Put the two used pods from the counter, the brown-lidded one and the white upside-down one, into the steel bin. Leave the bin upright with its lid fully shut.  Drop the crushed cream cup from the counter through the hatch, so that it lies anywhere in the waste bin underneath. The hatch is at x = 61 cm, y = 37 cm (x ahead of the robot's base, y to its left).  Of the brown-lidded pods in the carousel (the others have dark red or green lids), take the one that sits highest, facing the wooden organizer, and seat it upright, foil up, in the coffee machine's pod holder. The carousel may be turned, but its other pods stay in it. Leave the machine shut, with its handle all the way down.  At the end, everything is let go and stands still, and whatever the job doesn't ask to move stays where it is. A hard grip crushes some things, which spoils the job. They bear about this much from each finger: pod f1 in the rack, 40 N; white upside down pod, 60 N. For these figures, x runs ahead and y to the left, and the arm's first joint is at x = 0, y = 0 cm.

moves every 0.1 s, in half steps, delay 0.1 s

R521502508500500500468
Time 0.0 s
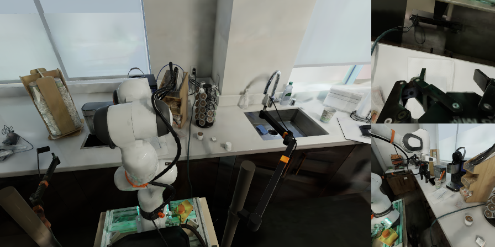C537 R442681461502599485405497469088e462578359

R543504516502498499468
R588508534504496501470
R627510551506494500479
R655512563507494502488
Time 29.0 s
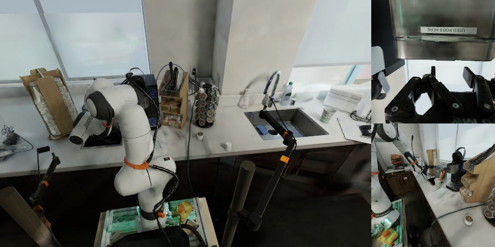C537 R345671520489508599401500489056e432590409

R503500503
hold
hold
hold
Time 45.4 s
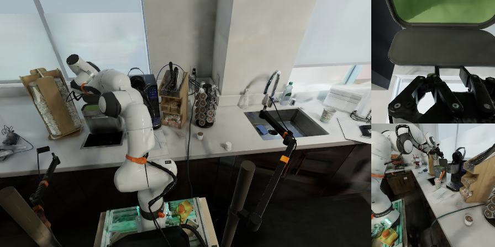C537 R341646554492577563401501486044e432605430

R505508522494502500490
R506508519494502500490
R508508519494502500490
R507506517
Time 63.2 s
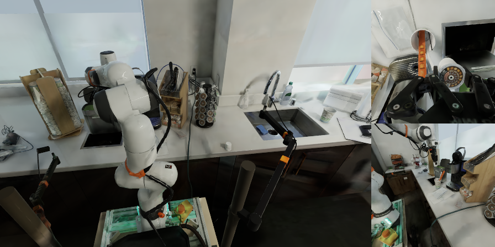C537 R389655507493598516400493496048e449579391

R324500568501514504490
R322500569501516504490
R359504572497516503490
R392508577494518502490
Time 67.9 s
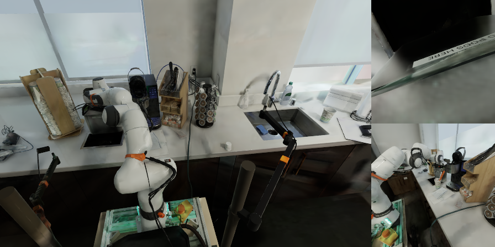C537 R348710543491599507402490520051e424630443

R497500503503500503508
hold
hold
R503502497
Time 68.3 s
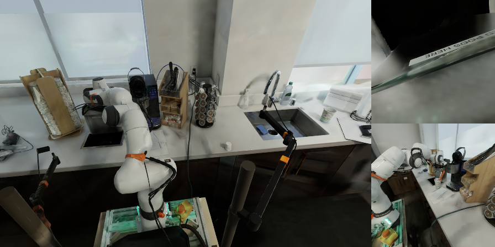C537 R347710544490599508403489520062e424630443

R503498497
R505496496
R505494496
R503494497
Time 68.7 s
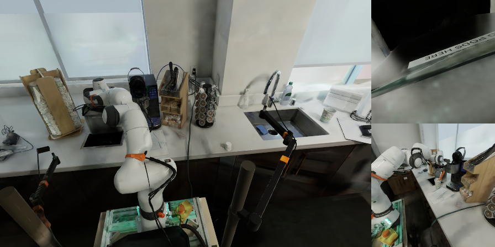C537 R347710544490599508403489520062e425630443

R501496496
R499498496
hold
hold
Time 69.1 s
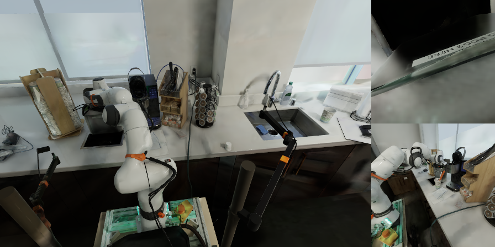C537 R347710544490599508403489520062e425629443

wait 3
R499476498
R503452497
R508412491
R512380486
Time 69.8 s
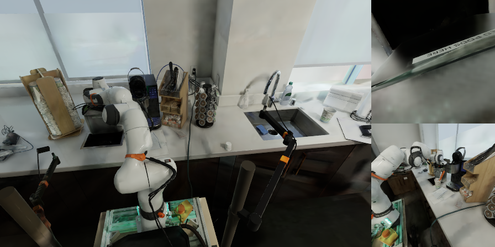C537 R347707544490599510403488520062e425627442

R518360478
R519350473
R517350472
R515354473
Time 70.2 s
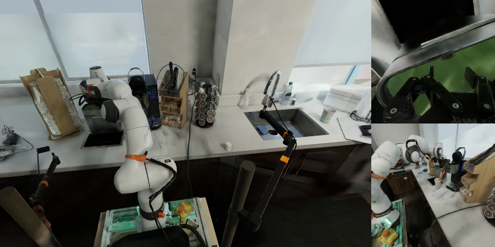C537 R349690543490599511403488521062e427621439

R497366449502490499500
R479376423508482498500
R489394388511474495500
R512408360514470490500
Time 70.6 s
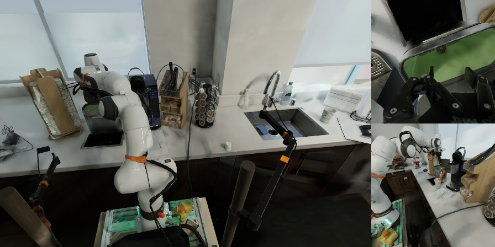C537 R348666537489598513403486518062e429610432

R576438372511472488500
R636466391505478488500
R684492417499482490500
R703508434497486490500
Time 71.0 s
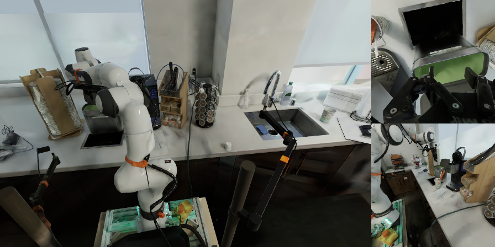C537 R355654521491598516401490507062e437593417

R700512441498486492500
R689510440498486492500
R681506441498486494500
R672500441498484494500
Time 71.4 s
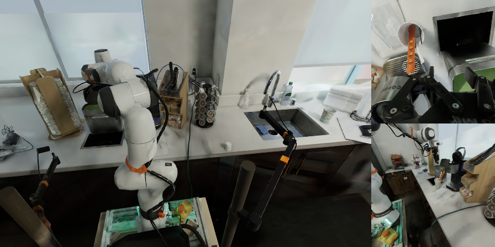C537 R386656514496599513400495504062e448582401

R669498444501484496500
R666498449501484496500
R666502454501486498500
R663506459499488498500
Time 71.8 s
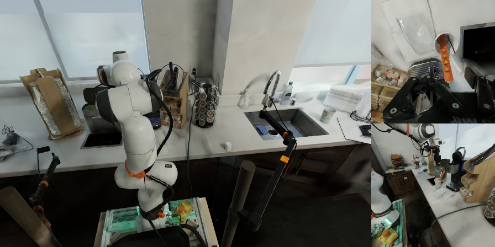C537 R414657506499599510400499501062e453578387

R660512464500490500500
R658516470502490499500
R658520475502492499500
R657524479502492499500
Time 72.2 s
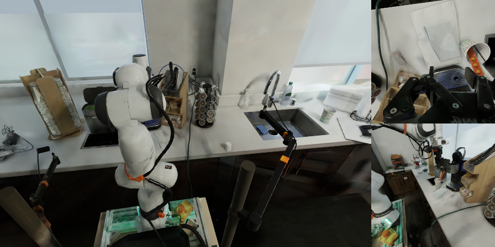C537 R439660501500600508400500500062e456577378

R657526486502494499500
R658528489504494499500
R661530495504494499500
R664530496503496497500
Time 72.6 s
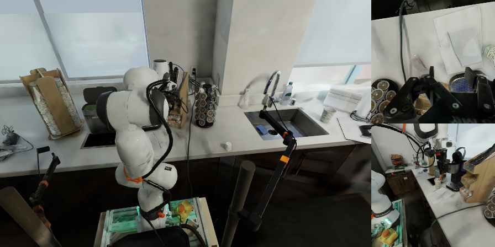C537 R468666495499600507400499503062e458577374

R666530497
R670532500501496496500
R671534506500496494500
R676538509498496494500
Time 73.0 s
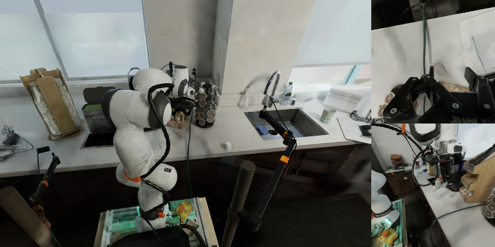C537 R493672491498600508400497507062e461577374

R679538512498494492500
R682536515498494492500
R686534521498494492500
R687534524496496495500
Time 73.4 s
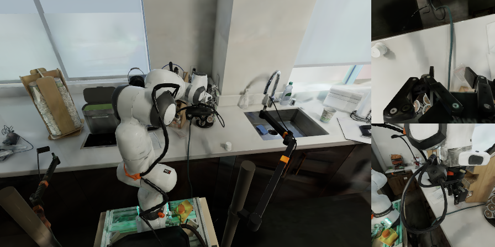C537 R519679486498600508401498510062e466578381

R688534526496496495500
R691536529497496497500
R689546530497496497500
R690556532497494497500
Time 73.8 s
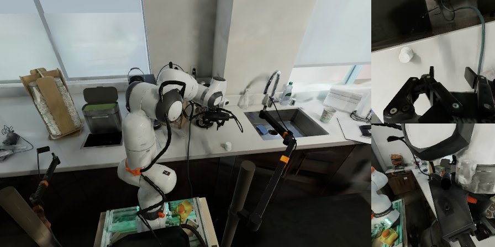C537 R544685482499600507401498513062e472580391

R665576533497492497500
R641594536498492494500
R601588542498490494500
R572574543499488496500
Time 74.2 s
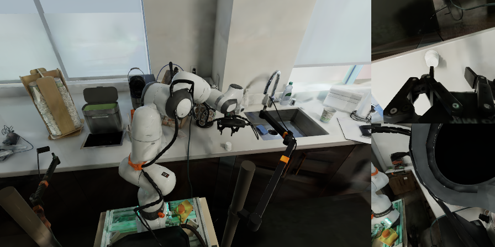C537 R566696480499600507401498516062e481586404

R545540545499488496500
R530514545501488496500
R522498544501488498500
R519492540501488498500
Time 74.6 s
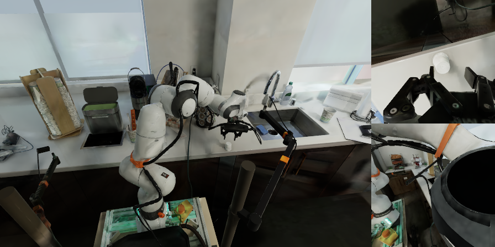C537 R571704481500600505401499516062e485590410

R516494539501490498500
R515496535501490498500
R512498532500492500500
R508498527500494500500
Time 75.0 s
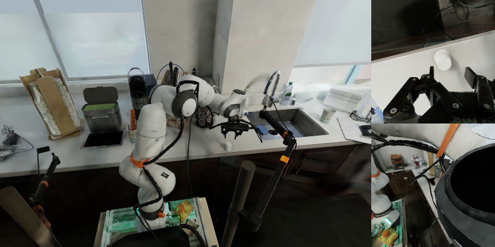C537 R572703483501600506401500513062e485591411

R507496517
R504496505
R501494498
R498494494
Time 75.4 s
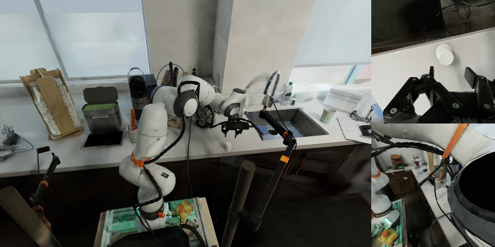C537 R573704486501600506401500511062e486593413

R496496495
R495498497
R493498498
R493498498
R495498497
R495498497
R495498497
R495516497
R495536497
R494562500
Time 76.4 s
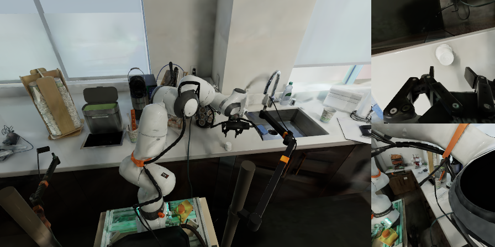C537 R573704486500600506401499511062e487593414

R499582502
R506586505
R510582505
R514568506502498493500
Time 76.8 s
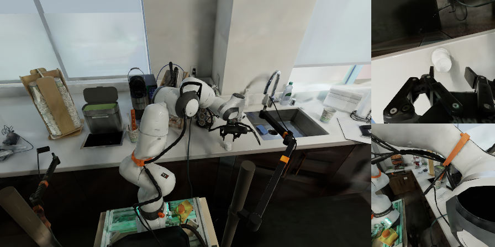C537 R571712486498600505401497512062e488595416

R514556506502498493500
R514546506502498493500
R514540504
R514532504
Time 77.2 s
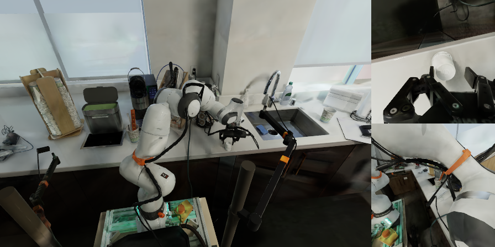C537 R571720486498600505401498511062e489597418

R514524504
R514516504
R512512505
R512512505
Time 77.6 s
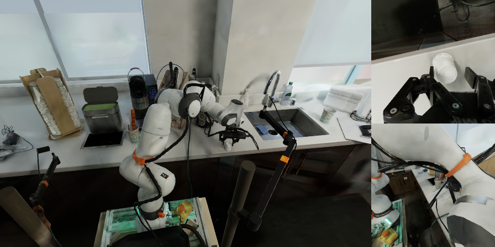C537 R571721486499600505401498511062e490598419

R512512505
R509512501
R506510500
R504506499
